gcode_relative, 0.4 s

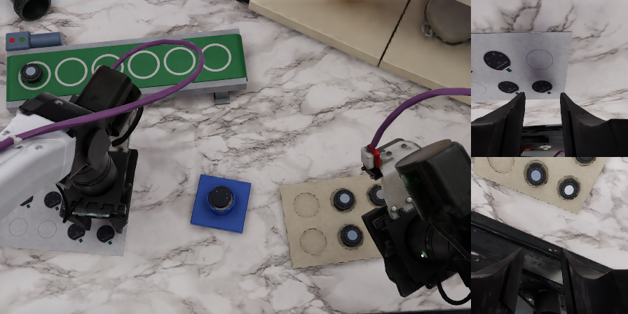R 172 -197 117, 28 17 -95, 52 -86 0, 43. L 234 196 29, 1 -1 -100, -6 -100 1, 36. Camera 23 18 853, 35 0 -94, 3 -100 1

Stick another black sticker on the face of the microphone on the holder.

T1 G91 G1 X0.0 Y0.0 Z0.0 A0.0 B0.0 C0.0 S44.1
T2 G91 G1 X0.0 Y0.0 Z-0.1 A0.0 B0.0 C0.0 S36.4
